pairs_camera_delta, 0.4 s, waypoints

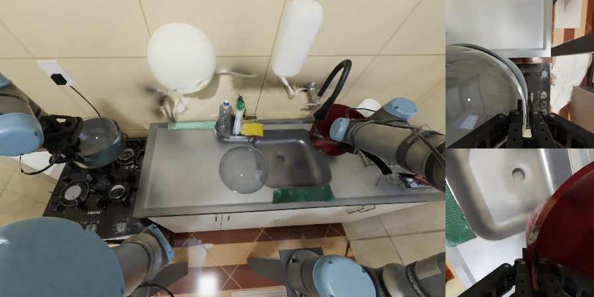R 571 -6 836, 1 39 92, 25 -89 37, 10. L -497 30 611, -3 54 84, 6 84 -53, 10. Camera 852, 3 -52 -85

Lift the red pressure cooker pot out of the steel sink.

R: position x=-71 y=+63 z=-75 rotation rx=-1.0 ry=-13.8 rz=-8.2 grip=-10 | L: position x=+1 y=+2 z=+1 rotation rx=-0.3 ry=+0.3 rz=-0.2 grip=-10
